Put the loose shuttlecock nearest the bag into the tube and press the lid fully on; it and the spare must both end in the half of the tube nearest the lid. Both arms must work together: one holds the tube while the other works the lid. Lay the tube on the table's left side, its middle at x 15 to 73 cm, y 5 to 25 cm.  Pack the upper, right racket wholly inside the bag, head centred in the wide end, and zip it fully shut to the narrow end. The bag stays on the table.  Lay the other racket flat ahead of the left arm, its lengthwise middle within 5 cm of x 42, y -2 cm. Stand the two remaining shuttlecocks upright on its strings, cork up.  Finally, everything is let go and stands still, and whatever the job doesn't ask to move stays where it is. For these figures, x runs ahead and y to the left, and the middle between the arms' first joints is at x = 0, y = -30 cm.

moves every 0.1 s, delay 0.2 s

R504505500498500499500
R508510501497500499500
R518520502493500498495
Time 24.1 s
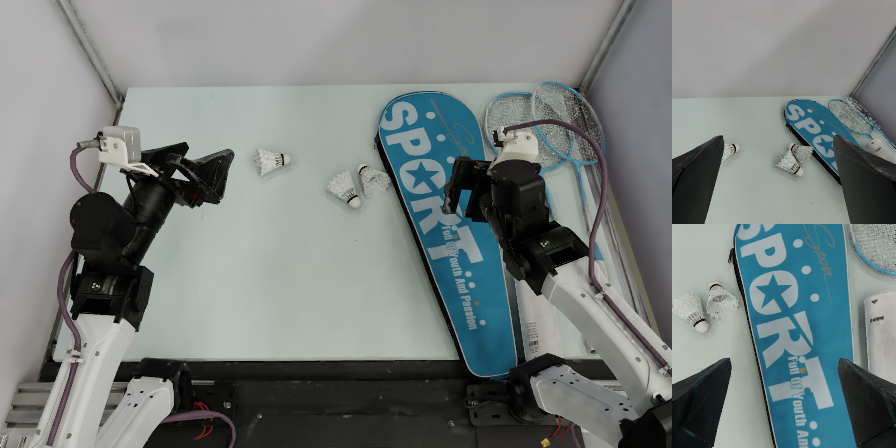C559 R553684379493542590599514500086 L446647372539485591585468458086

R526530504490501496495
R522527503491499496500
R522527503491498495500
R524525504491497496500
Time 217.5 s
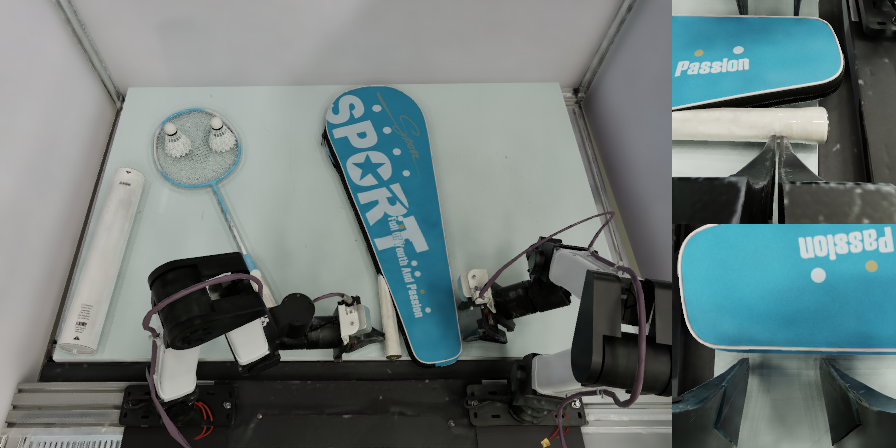C559 R553732332420560496495500600056 L515730326597523508508500400000

R499500490498500497500 L495497493
R498503489497500498500 L496503494496499503500
R496505489496500499500 L498506494496499503500
R495507489496500499500 L501505496496499502500
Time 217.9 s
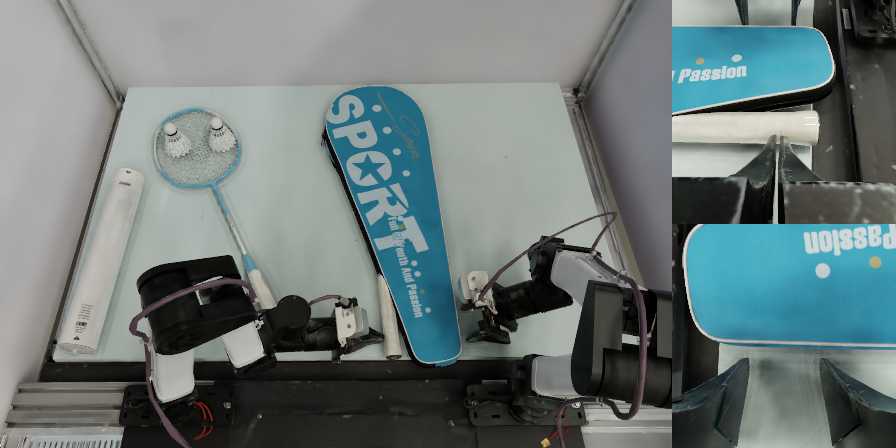C559 R554731332423563497494498600056 L515727325597521508508501400000

R495507490496501500500 L501504498497499502500
R496506492497501500500 L501504499497499502500
R497506494497501500500 L502504500497499502500
R497505494 L501504499497499502500
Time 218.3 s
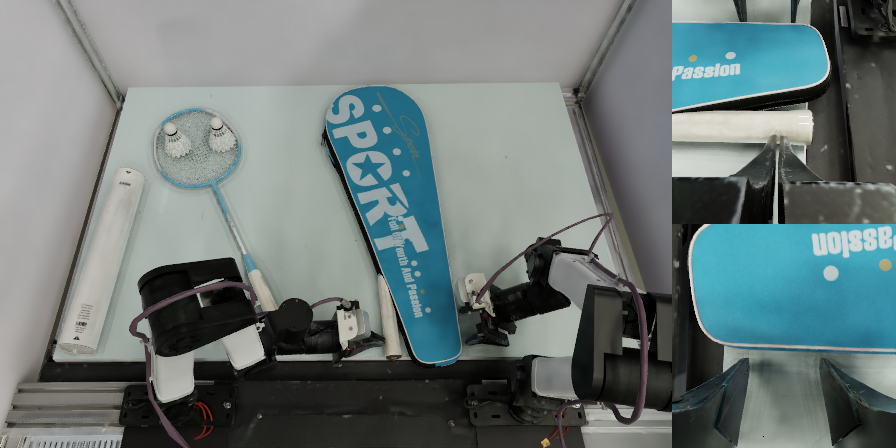C559 R553732330423564495494500600056 L515727324597522508508500400000

R497504494 L500505499497499502500
R497504493497501500500 L499506499497499502500
R497504492497501500500 L499506499497499502500
R497504492497500500500 L499506499497499502500
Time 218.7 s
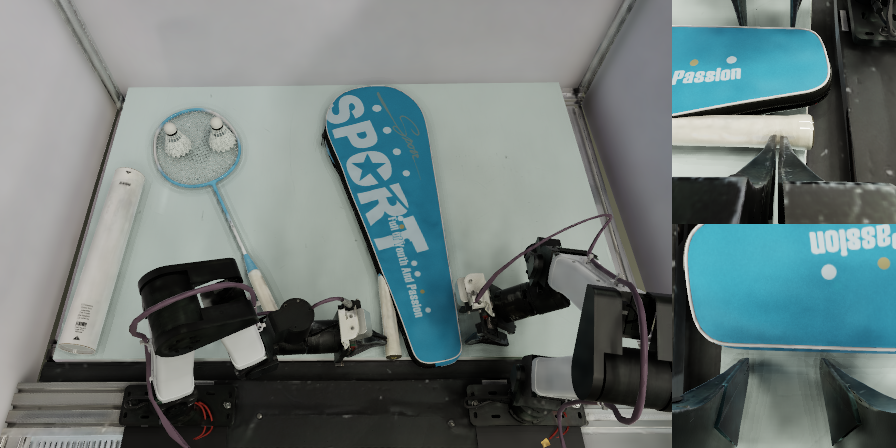C559 R553732331423564496494499600056 L516727324597521508509500400000

R497503494 L499504499498500502500
R499502496 L499503500
R499502496 L499503500
R500502497
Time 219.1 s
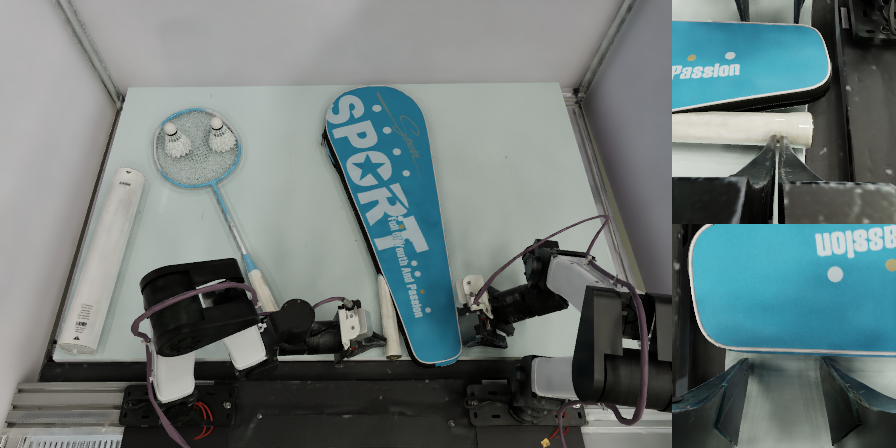C559 R552733330423564495494500600056 L516728324597523509509499400000

R500502497
R500502497
R500502497
R500501497
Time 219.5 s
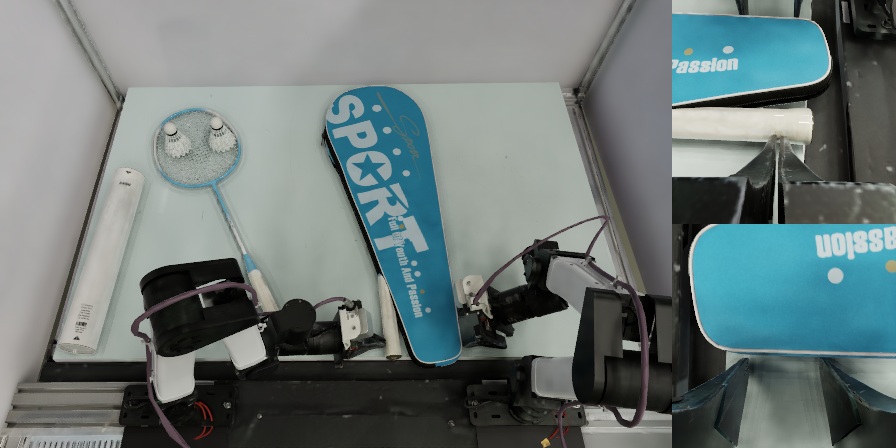C559 R552733330423564495494500600056 L516729323597524509509498400000

R501502497
R501501497
R501502497 L501498499
R501501497 L501498499
R499502500499499501500 L502498500
R497503502500499502500 L503497501500501499500
R495503502500499503500 L505496501501501498500
R495503502502498503500 L506496500
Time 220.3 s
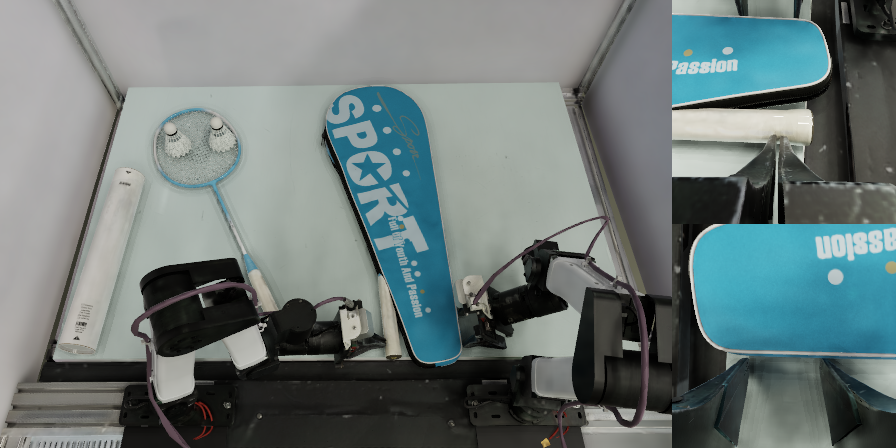C559 R552733330422563495495501600056 L516729323597524508509498400000

R494504501502498503500 L509495500
R492504500502497504500 L511493501501501497500
R490504500503497505500 L512492503502501496500
R489504500503497506500 L514490503502500496500
R488504500503497507500 L516489503502501495500
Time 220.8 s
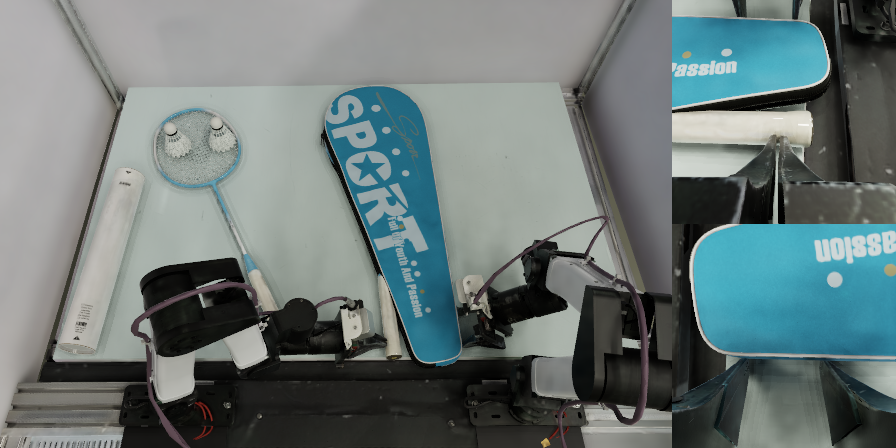C559 R551733330422562495495501600056 L516729323597524508508498400000

R486504501504496508500 L518488504503501495500
R485504501505496509500 L520486504503501494500
R483505501505496510500 L522485504503501494500
R481505500505495511500 L524484504503501493500
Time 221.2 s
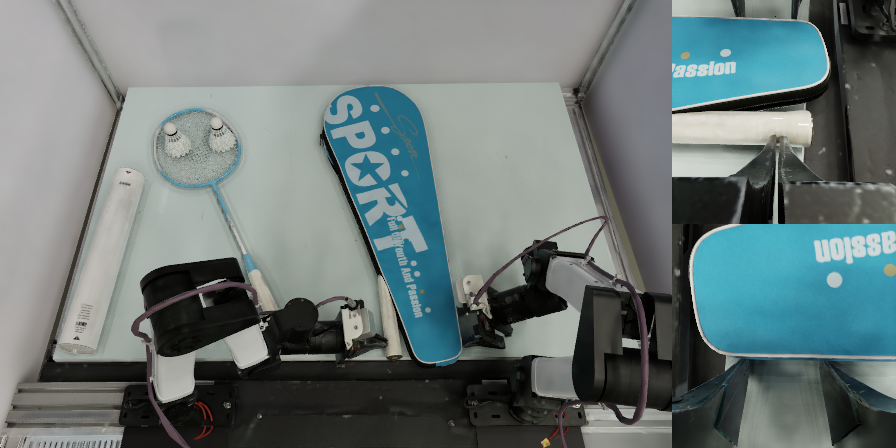C559 R551733330422562495494500600056 L517729323597524507508498400000

R480505500506495512500 L525482504504501493500
R478506499506495512500 L525481504504500492500
R477506499506495513500 L526480504505500492500
R475506498507494513500 L527478504505500491500
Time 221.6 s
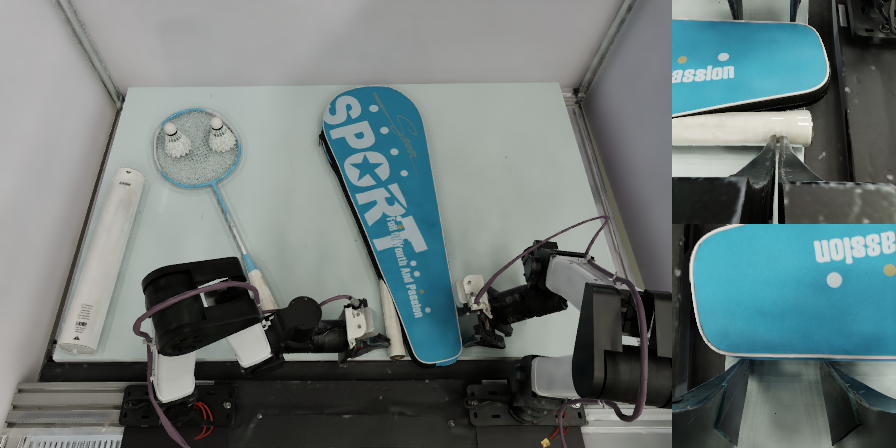C559 R551733330421561495494500600056 L518729323597524506507497400000

R473506498507494514500 L528477504505500490500
R473506498507494514500 L528477504505500490500
R473506498507494514500 L527477504505500491500
R473507498507494514500 L527477504505500491500
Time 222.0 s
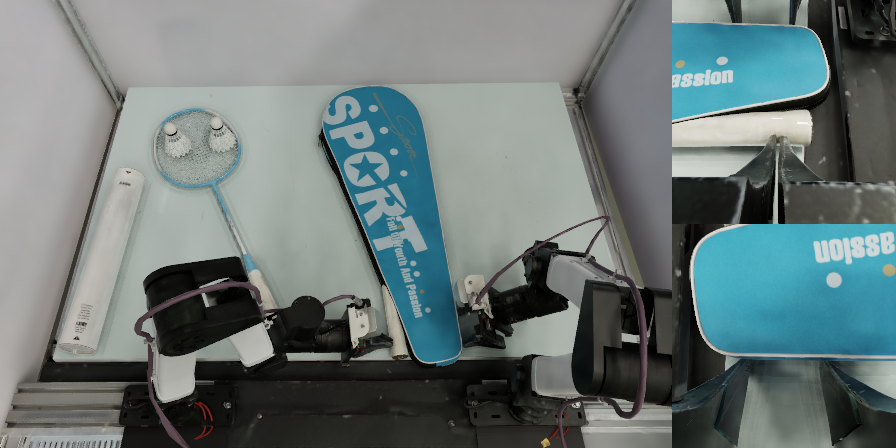C559 R551733330421561495494500600056 L519729323597524506507497400000

R473507498507494513500 L527477504505500491500
R473507498507494513500 L527478504505500491500
R473507498507495512500 L527478504505500491500
R473507498507495512500 L528478504505500491500
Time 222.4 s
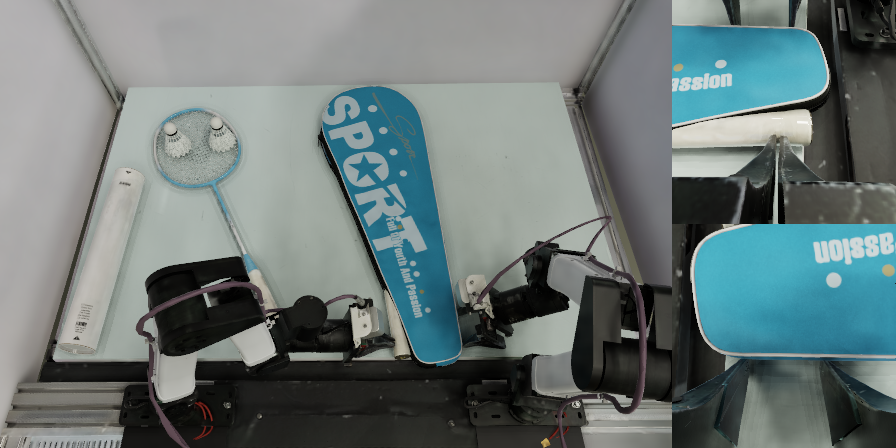C559 R551733330420560495494500600056 L520729323597524506507497400000

R473507498507495512500 L529478504505500491500
R473507498507495512500 L529478504505500491500
R473507498507495512500 L530478504505500491500
R473507498507495512500 L531478503505500491500
R473507498507495512500 L532478504505500491500
R473507498507495512500 L533478504505500491500
R473507498507495512500 L533478504505500491500
R473507498507495512500 L534478504505500491500
R473507498507495512500 L534478504505500491500
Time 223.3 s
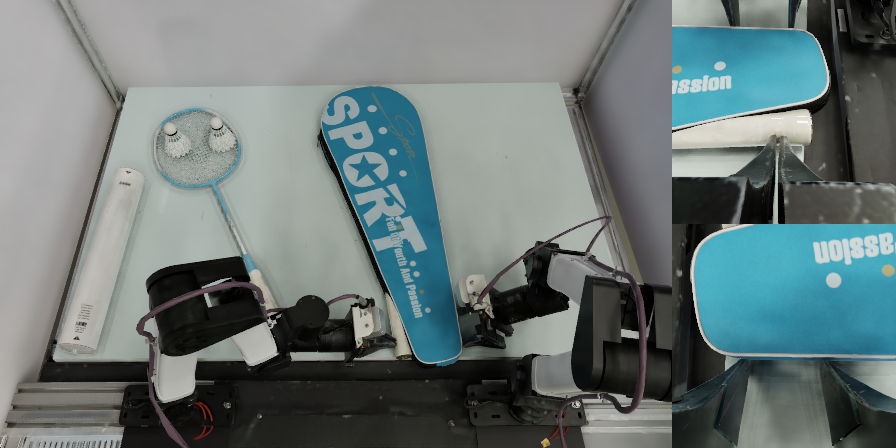C559 R551733330420560495494500600056 L521729323597525505506497400000

R473507498507494512500 L534478504505500491500
R473507498507495512500 L534479503505500491500
R473507498507495512500 L534479503505500491500
R473507498507495512500 L535479503505500491500
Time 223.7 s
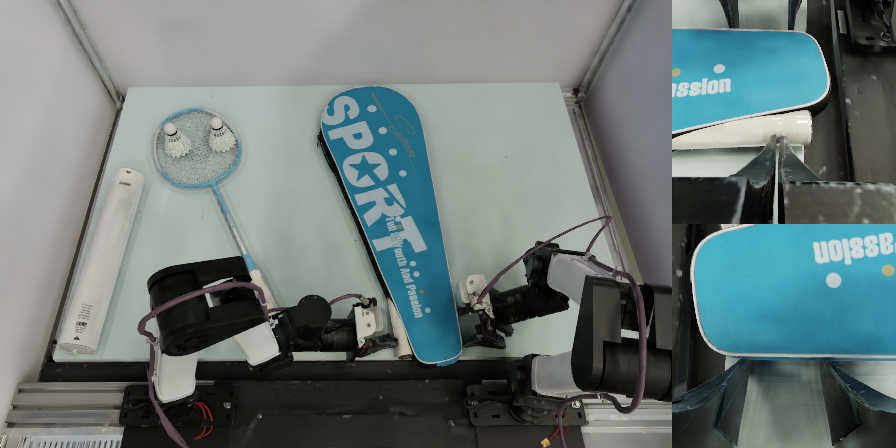C559 R551733330420560495494500600056 L522729324597525505506497400000

R473507498507495512500 L535479503505500491500
R473507498507495512500 L535479503505500491500
R473507498507495512500 L534479503505500491500
R473507498507495512500 L533479503505500491500
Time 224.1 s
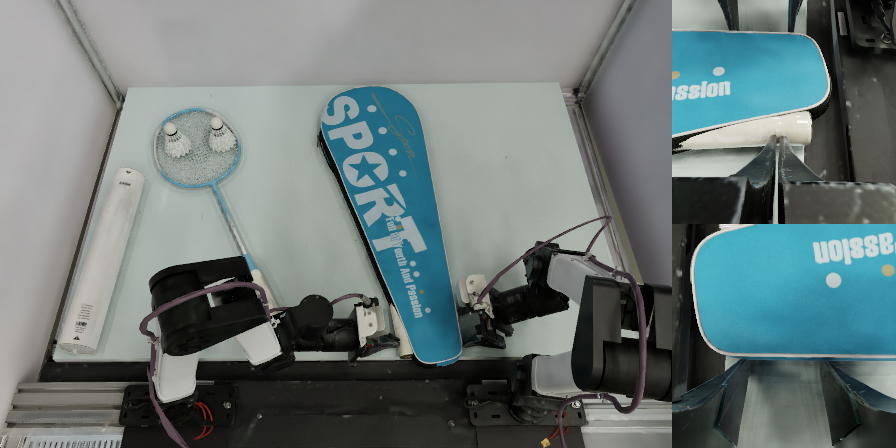C559 R551733330420560495494500600056 L522729324597524505506496400000

R473507498507495512500 L533479503505500491500
R473507498507494512500 L532479503505500491500
R473507498507495512500 L532479503505500491500
R473507498507495512500 L531479503505500492500
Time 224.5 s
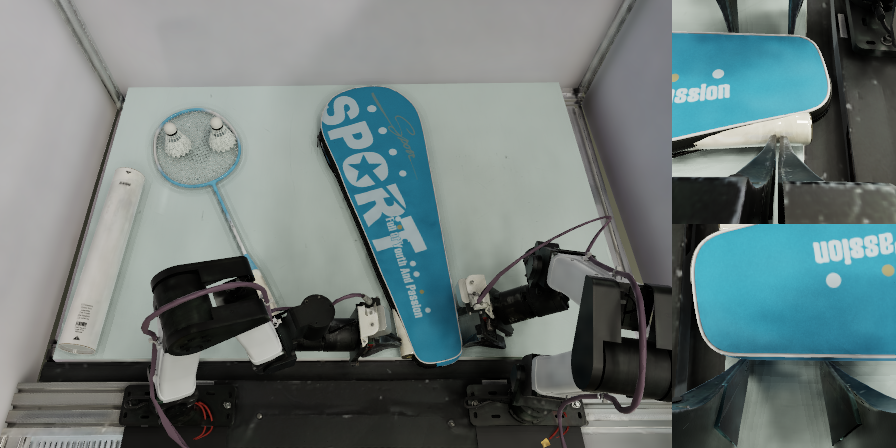C559 R551733330420560495494500600056 L523729324597524505506496400000

R477506499506495510500 L526482503505499493500
R481505500505496508500 L520485503504499494500
R484505501505497506500 L514487503504498495500
R488504502504498503500 L509490503503498495500
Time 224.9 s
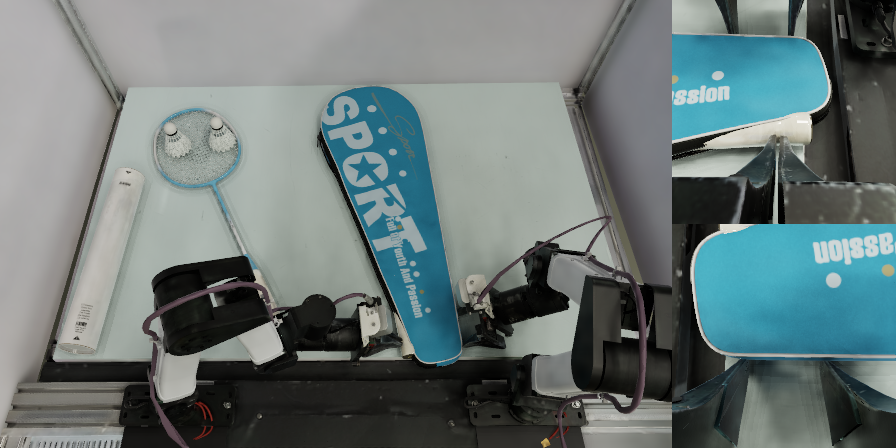C559 R551733330420560495494500600056 L524729324597524505506496400000

R491503502503498502500 L504492503503498496500
R494503502502498501500 L501493503503498497500
R496502502502499501500 L498495503503498497500
R496502502 L498495503503498498500
R497502501501499501500 L495496503502497498500
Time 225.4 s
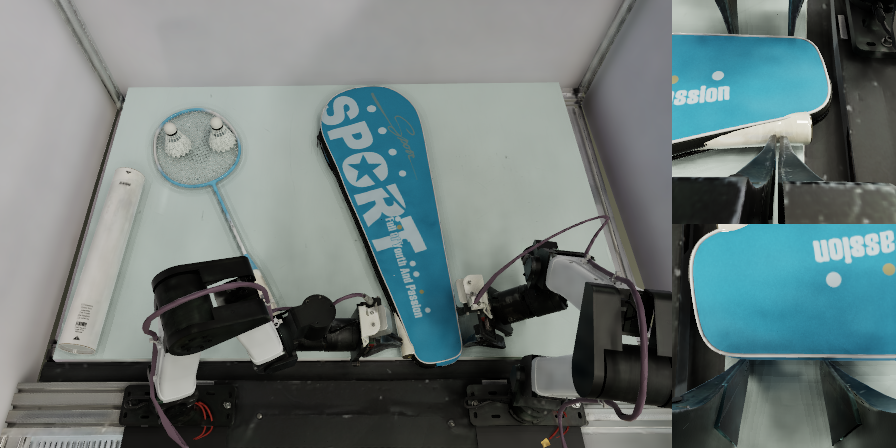C559 R551733330421562495494500600056 L523729324597524505506496400000

R499503500499499500500 L493498503502497499500
R501502500499500499500 L490499503502497499500
R503501500499500498500 L488500503502497500500
R503501501 L488501503502497500500
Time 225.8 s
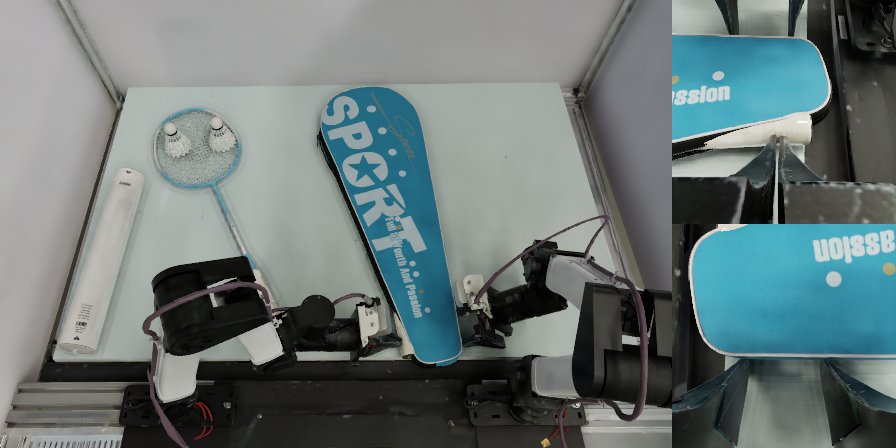C559 R551733330421561495494500600056 L523729324597524505506496400000

R503502501 L490499502502497500500
R503502501 L493497502502497499500
R503502501 L494497503502497499500
R503502501 L494497503502497499500
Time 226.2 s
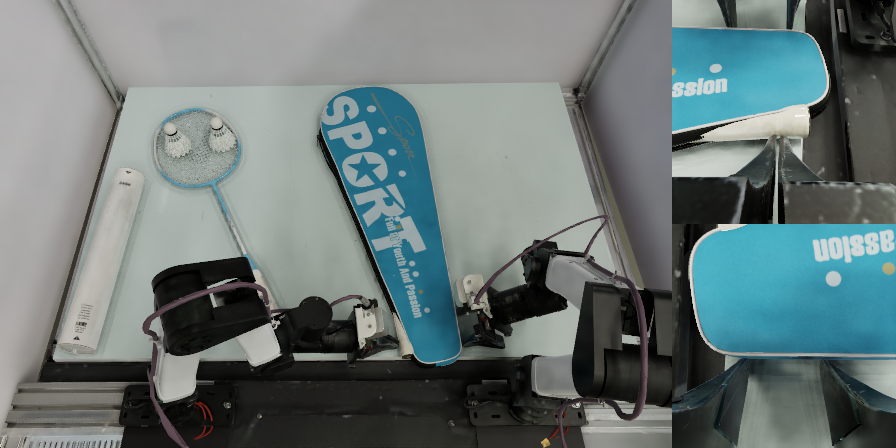C559 R551733330421561495494501600056 L522730323597525505506496400000

R503502501 L494496503502497499500
R503502501 L495496502
R503502501 L497495502
R503502501 L499497502
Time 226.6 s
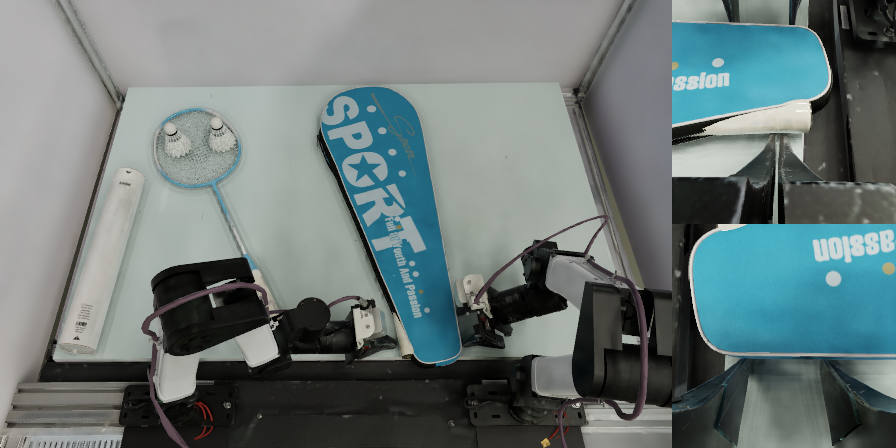C559 R551733330421561495494501600056 L521730323597525507508496400000

R503502501
R504502501
R503502501
R503502501 L500502499
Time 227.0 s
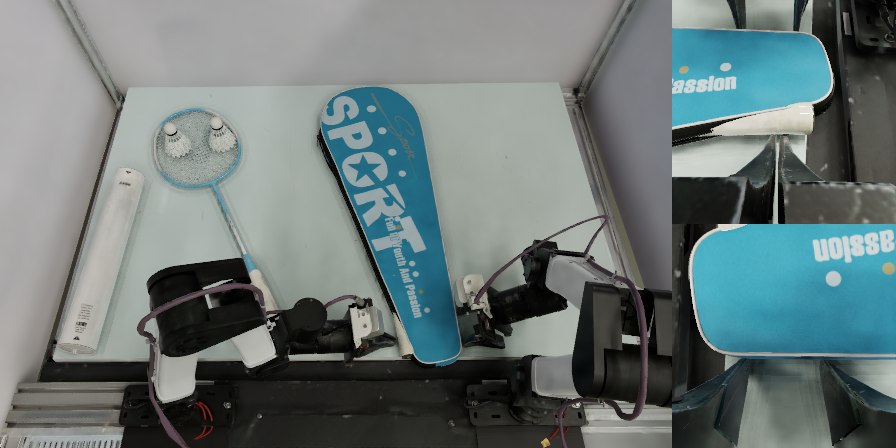C559 R551733330421561495494501600056 L520728324597523509509497400000

R503502501 L500502499
R503502501 L500502499
R503502501 L499502500
R503502501 L499502500
R503502501 L500502500
R503502501 L500502499
R503502501 L499503496
R503502501 L497503493
R503502501 L497504491
R503502501 L498503490
R503502501 L503500493
R503502501 L505499497
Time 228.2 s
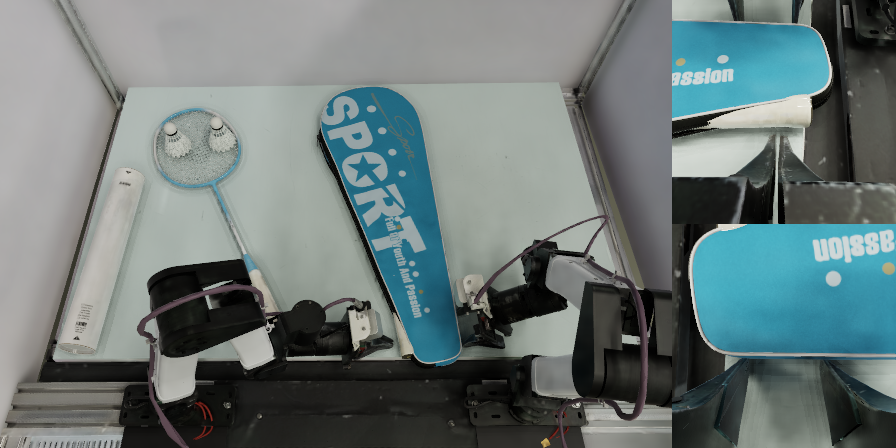C559 R551733330421561495494501600056 L519730323596525509509498400000

R503502501 L505499500
R503502501 L506499501
R500502501499498499500 L508497501500500498500
R496502501500497500500 L511496501
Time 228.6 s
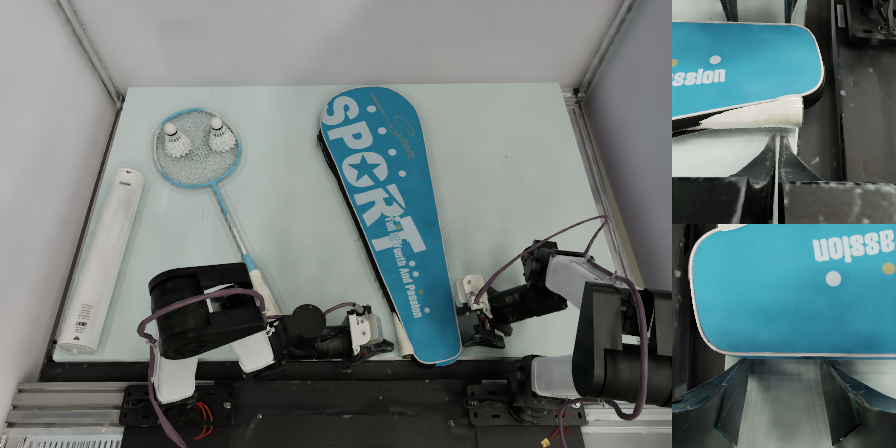C559 R551733330421561495494501600056 L519729322597525509509498400000

R493503501500497502500 L514494502500500497500
R493503501501497502500 L516493503501500496500
R494503501501498503500 L517493503501500497500
R494503500501498503500 L516494502500500497500
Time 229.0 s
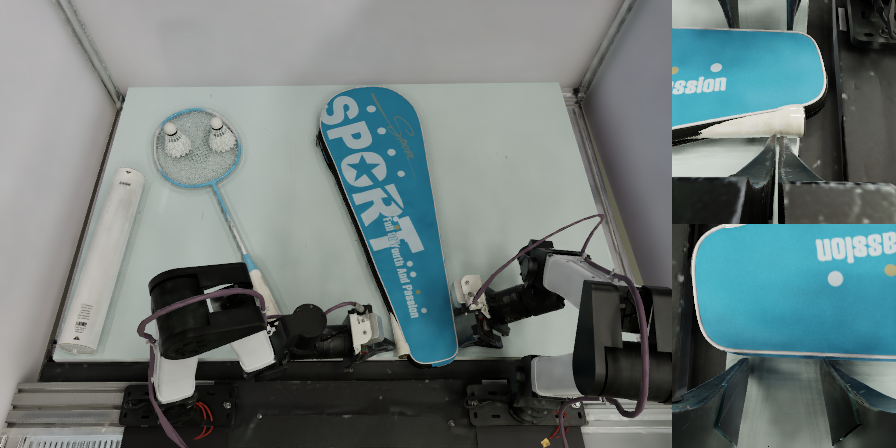C559 R550733330420560493492501600056 L520729322597524509509499400000

R492503499501498504500 L518493502501500497500
R490503498502498506500 L521491502501500496500
R488503497502497507500 L523489503501500495500
R486502497503497508500 L525488505502500494500
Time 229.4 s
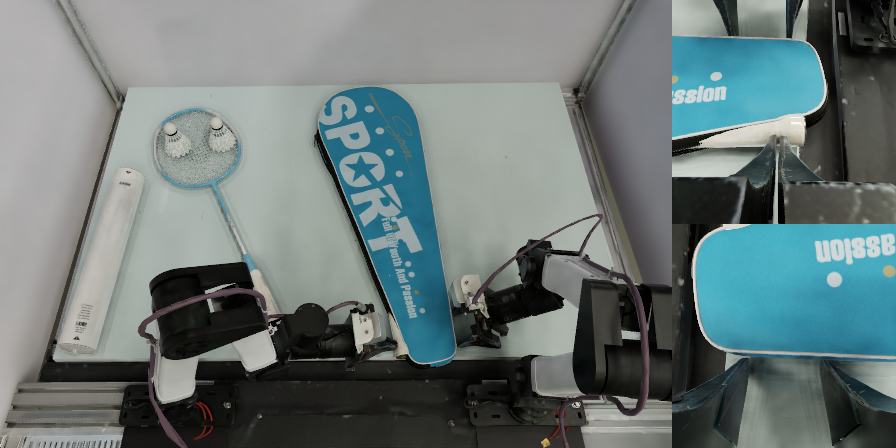C559 R549733330420559493492500600056 L521728322597523509509499400000

R485501498504496509500 L527486505502500494500
R483501497504496511500 L530484506502500493500
R481501497504496512500 L532482506502500493500
R478501496504495513500 L535481507503500492500
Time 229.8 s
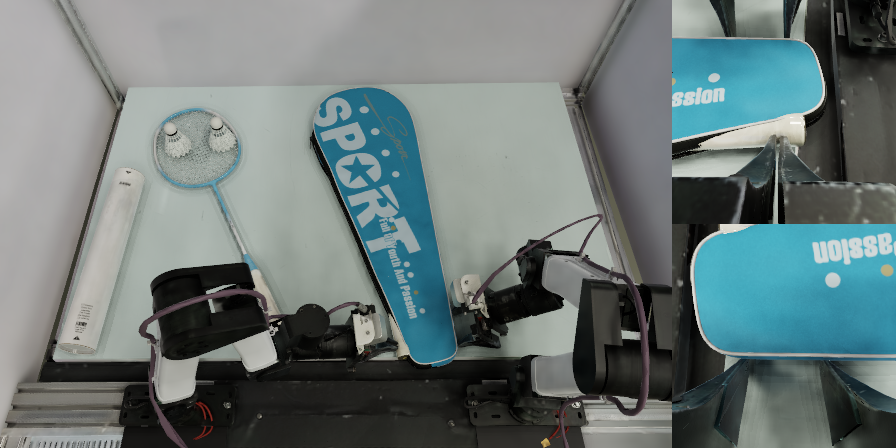C559 R549733330419559493492500600056 L521729322597523508509499400000

R476501495505495515500 L537479507503500491500
R474501494505495516500 L540477508503500491500
R474501494505495516500 L540477508503500491500
R474501494505495515500 L540477508503499491500
R474501494505494514500 L540477508503499491500
R474501494505494514500 L539477508503499491500
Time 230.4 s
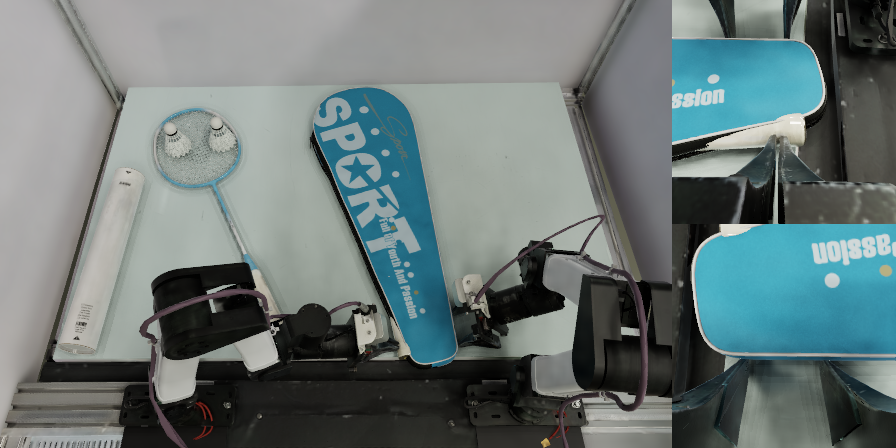C559 R549733330418557493492500600056 L522729322597523508509499400000

R474502494505494514500 L539477508503499491500
R474501494505494514500 L539477508503499491500
R474501494505494514500 L539478508503499491500
R474502494505495513500 L539478508503499490500
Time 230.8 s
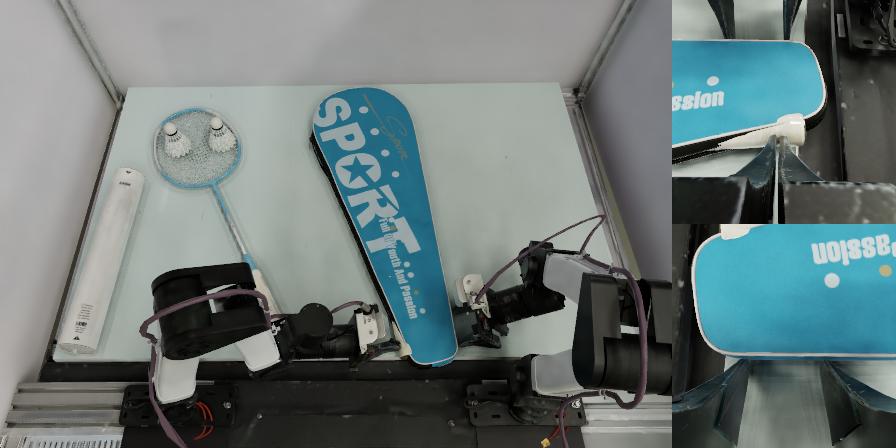C559 R549733330418557493492500600056 L523729322597524508509499400000

R474502494505495513500 L540478508504499490500
R474502494505495513500 L540478508504499491500
R474501494505495513500 L540478508503499491500
R474501494505495513500 L540478508503499491500
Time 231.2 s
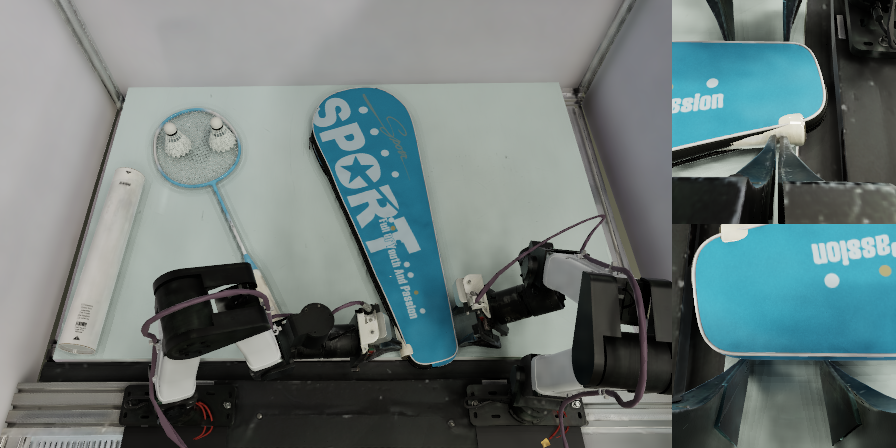C559 R549733330418557493492500600056 L523729322597524508509499400000

R474501494505495513500 L541478508503499491500
R474502494505495513500 L541478508503499491500
R474502494505495513500 L541478508503499491500
R474502494505495513500 L542478508503499491500
R474501494505495513500 L542478508503499491500
R474501494505495513500 L542478508503499491500
R474502494505495513500 L543478508503499491500
R474501494505495513500 L543478508503499491500
R474501494505495513500 L543478508503499491500
R474501494505495513500 L543478508503499491500
R474502494505495513500 L542478508503499491500
R474502494505495513500 L542478508503499491500
R474501494505495513500 L542478508503499491500
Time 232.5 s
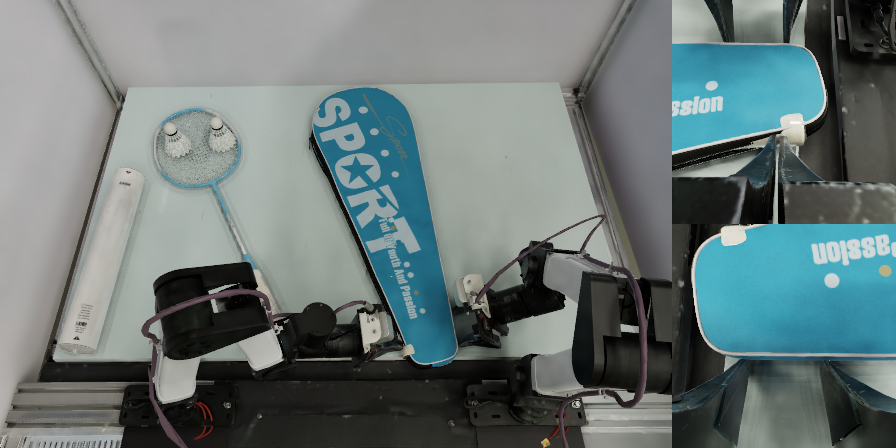C559 R549733330418557493492500600056 L524729322597524508509499400000

R474501494505495513500 L542478508503499491500
R478502496505495510500 L536482507503499492500
R483502497504496508500 L531485506502499493500
R487502499503497505500 L525487505502499494500
R491502500503498502500 L519490505501499495500
R495501501502498500500 L514493504501499496500
R498501501502498499500 L511495503501499497500
R500502501500499499500 L508496503
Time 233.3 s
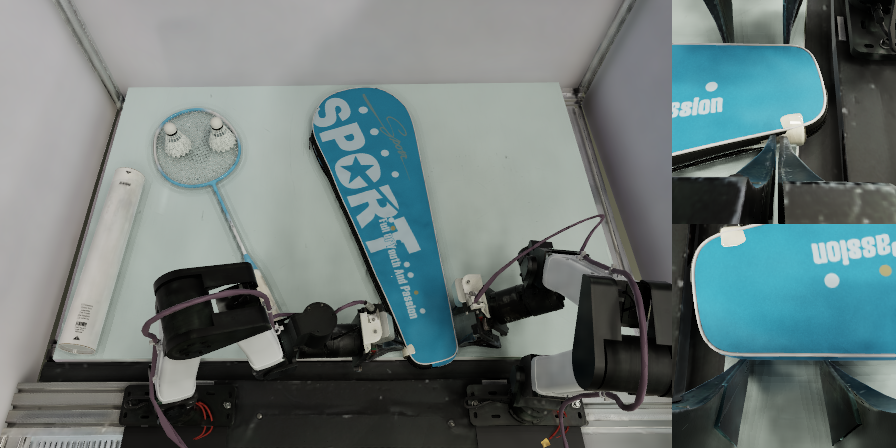C559 R549733330419558493492500600056 L524729322597524508509498400000

R500503499 L507496502500500497500
R502503499499499498500 L505498502500500498500
R504502500499499496500 L502499501
R506502501499499495500 L500500501499499499500
R508502502499500494500 L497502500
R509502502499500494500 L496503500
R508501502499500494500 L496503500
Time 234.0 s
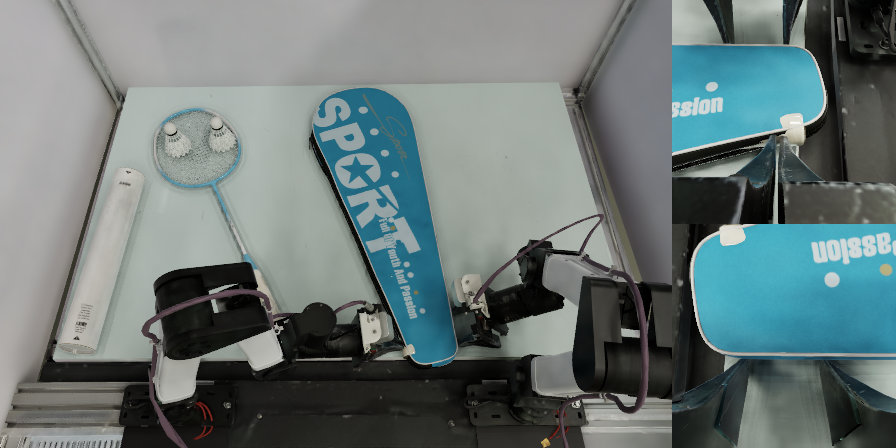C559 R549733330419558493492500600056 L524728322597523508509499400000

R508501502499500494500 L498503500
R508501502499500494500 L500502500
R508501502499500494500 L500503500
R508501502499500494500 L500503500
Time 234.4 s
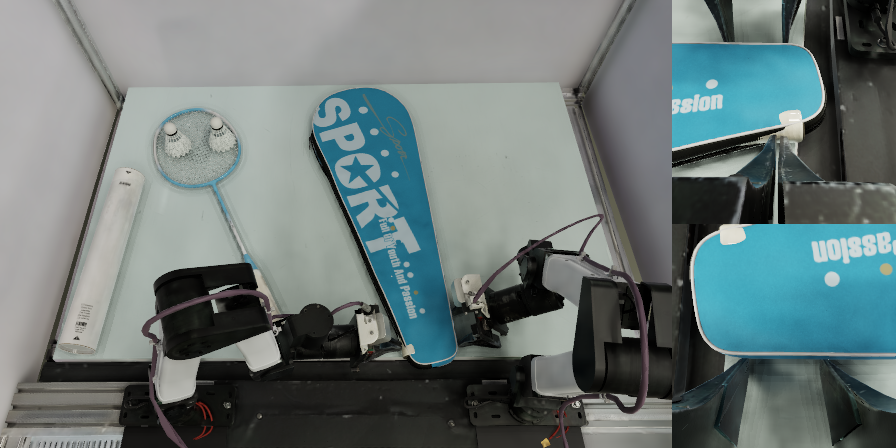C559 R549733330419559493492500600056 L523728322597523508509499400000

R508501502499500495500 L500503501
R506502502500500496500 L500504501
R504502502 L499504501
R503502502 L500502500
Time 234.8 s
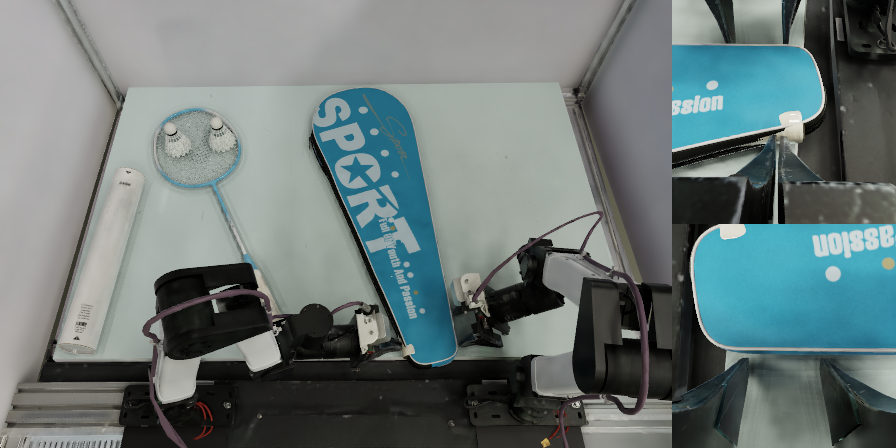C559 R550733330421561492492502600056 L523728322597523508509499400000

R503502502
R502501502
R502501502
R502502502
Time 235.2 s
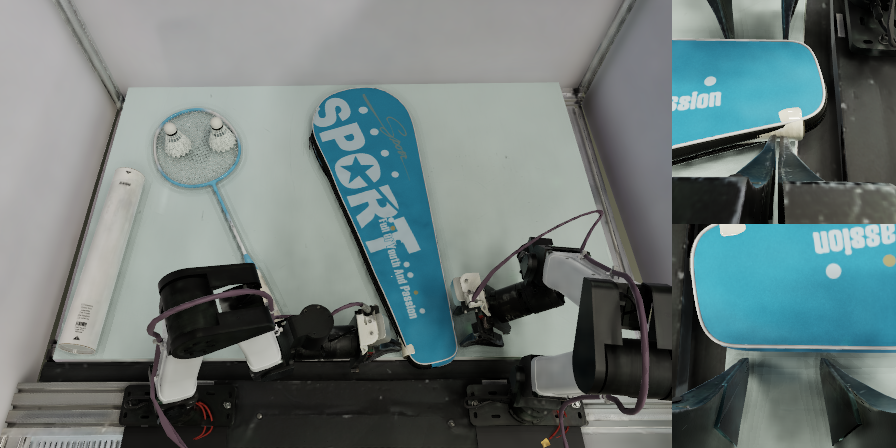C559 R551733330422562492492502600056 L523729322597523508509498400000

R501501502
R501501502
R501501502
R501501501
R501501502
R501501502
R501501502
R501500501 L499499500
R501499502 L497499500
R501497501501499499500 L495500499
R501495501 L492500498
R500493500 L493500496500498500500
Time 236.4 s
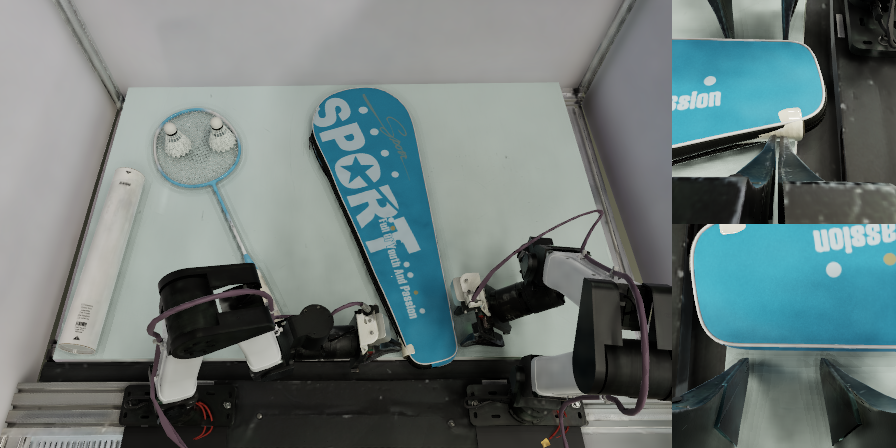C559 R551733330422562492491502600056 L523729322597523508509498400000

R498492498501498501500 L495499495
R495492496 L498498494501496499500
R492492495501499504500 L500497493501496499500
R490493494500500505500 L503497493501497499500
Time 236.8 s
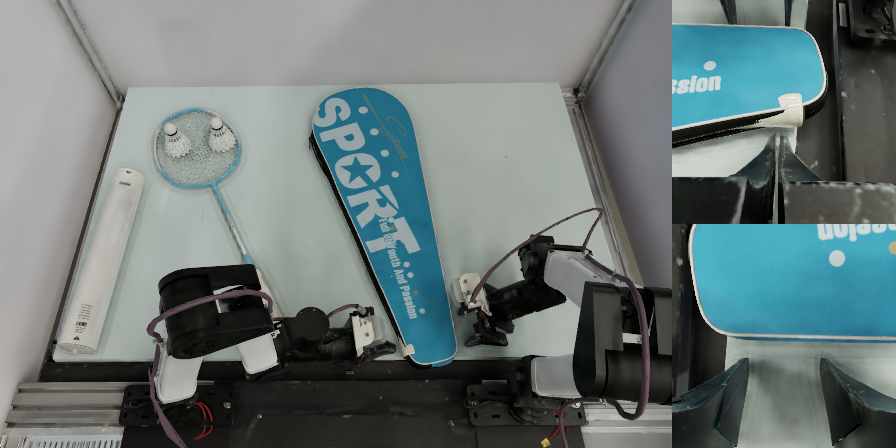C559 R553733330426566491490503600056 L520731321596525510511498401000

R488494494500500507500 L504498497500497499500
R486495494500500508500 L505498500
R485497495499500509500 L507497501
R484498496499500509500 L507497500
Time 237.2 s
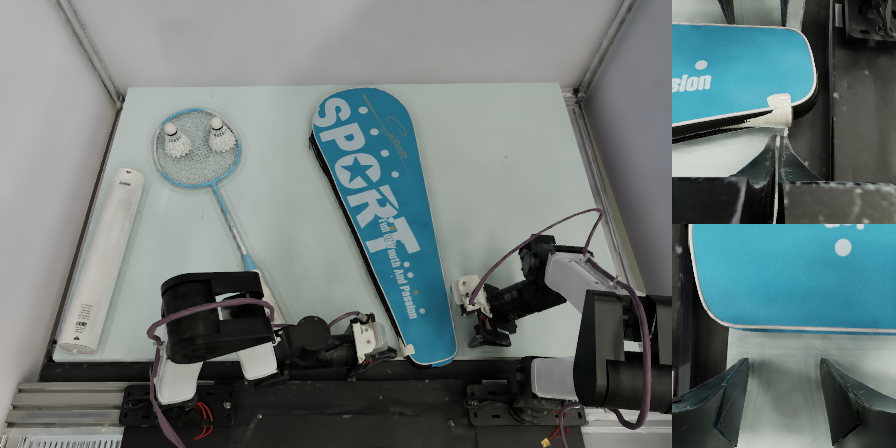C559 R554733330429570491490502599056 L521731319596525512513498401000

R484499496499500509500 L508497500
R484500496499500509500 L508497500
R485501496499500509500 L508497499
R485501495499500509500 L508498499
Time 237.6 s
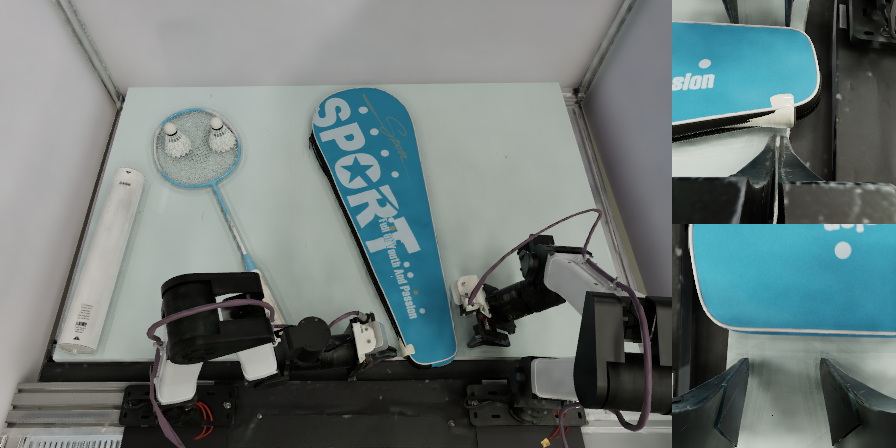C559 R554733330429569491490502599056 L521731319596525514514498401000

R485500495499500509500 L507498499
R486500494499500508500 L506499499
R487501494499500508500 L502501499
R487501494499500508500 L500503499
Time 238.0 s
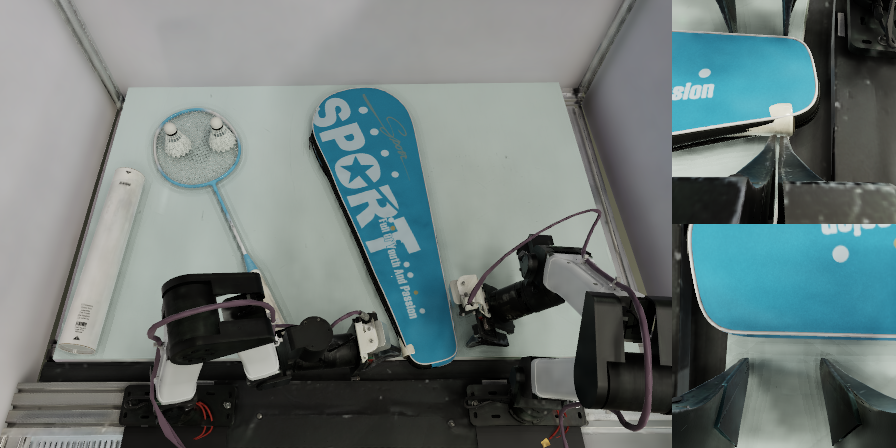C559 R553733330428569492490502600056 L523729319596523513514498401000

R487501494499499508500 L499503500
R488501494498499508500 L499503500
R488500494498499507500
R488500494499499507500
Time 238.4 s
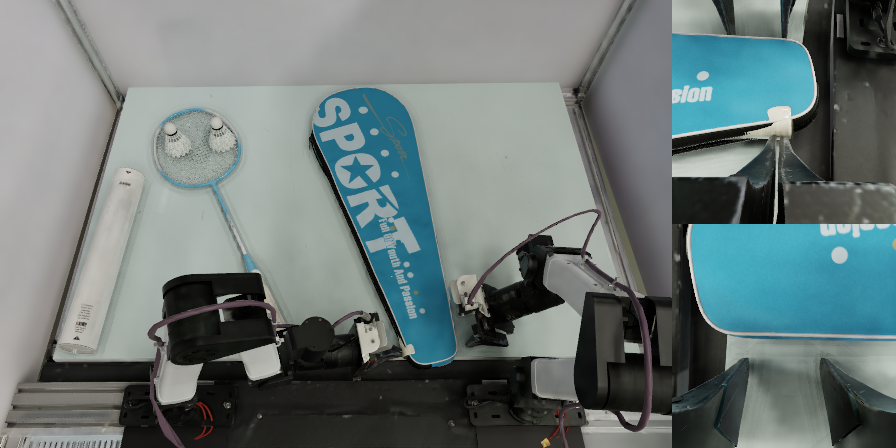C559 R553733330428568492491502600056 L523730319596523513514498401000

R488499495499499507500
R488500494499499507500
R488500494498499507500
R488500494498499507500
R489501496499499507500 L502499501
R491502498499498506500 L503499501
R491502498499498506500 L505499501
R491501499500498506500 L505500501
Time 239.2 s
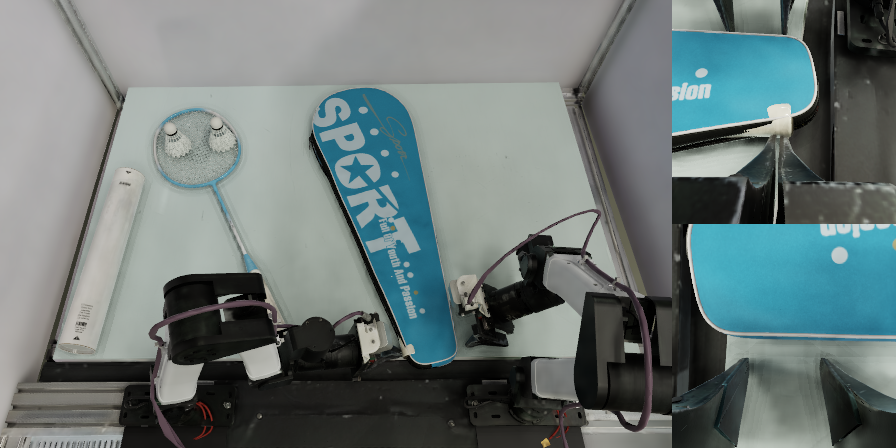C559 R553733330428568492491502600056 L523730319596524513514498401000

R491501499501498506500 L504501501
R491501498501498506500 L504502500
R491501498501498506500 L504502500
R491501498501498506500 L505501500
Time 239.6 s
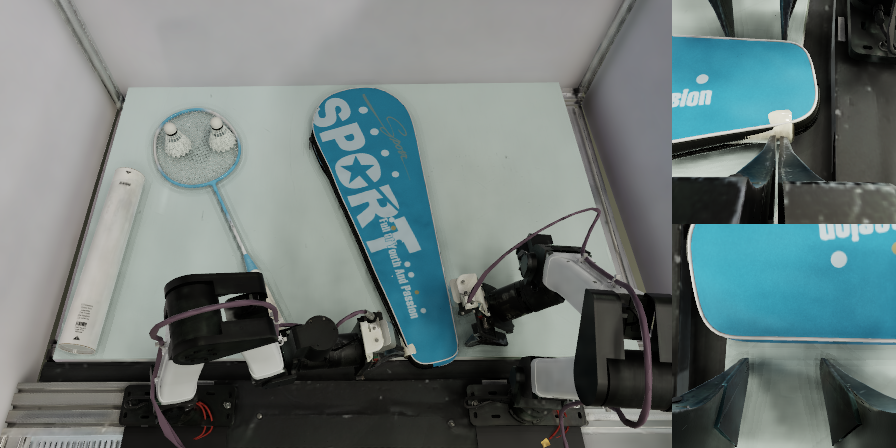C559 R553733330427568492491502600056 L525730320596523513514498401000

R491501498501499506500 L505501500
R491501498501499506500 L505501500
R489501497501498507500 L505499501501500499500
R487502496501498508500 L505497502
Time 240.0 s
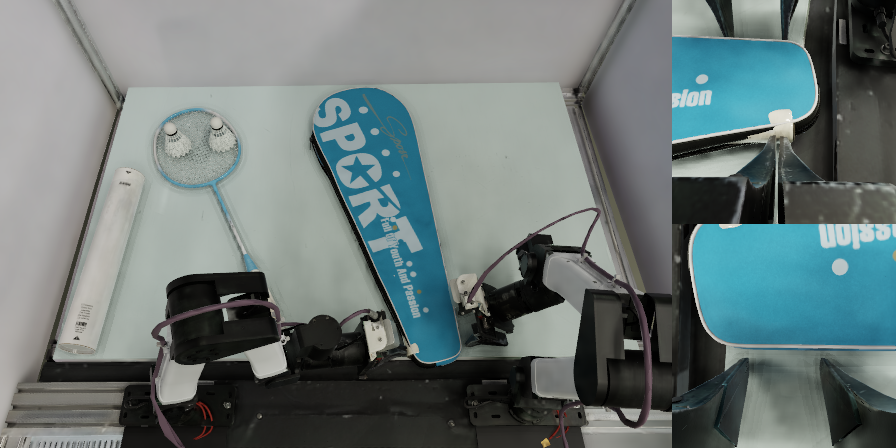C559 R553733330427568492491502600056 L526730320596523513514498401000

R485502495500498509500 L507494503501499497500
R484502494501497510500 L509491504502499496500
R483503493500497511500 L511489505502498496500
R482503492500497512500 L512487505502498495500
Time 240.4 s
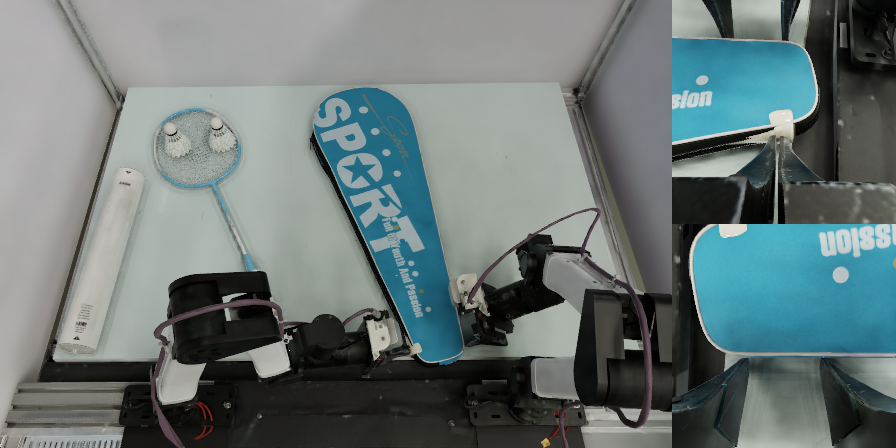C559 R553733330427568492491502600056 L527730320596523513514498401000

R480503491500497513500 L514484507503498494500
R478503490499497514500 L517481508503498493500
R477502489499497515500 L519478509504497492500
R475502490499497516500 L522475510504497490500
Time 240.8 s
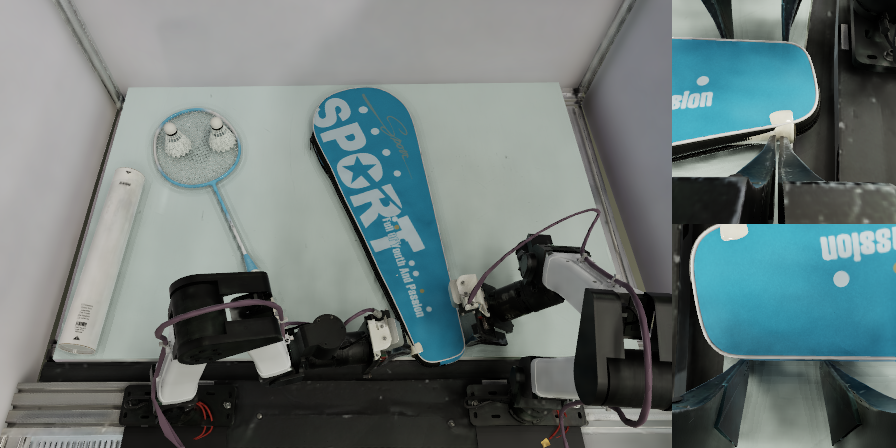C559 R552733330427568492490501599056 L528730320596523514514498401000

R473502489499497517500 L524472512504496489500
R472502487498497518500 L527470513505496488500
R470501486498497519500 L529467514505496487500
R468501485498497520500 L531464516506496486500
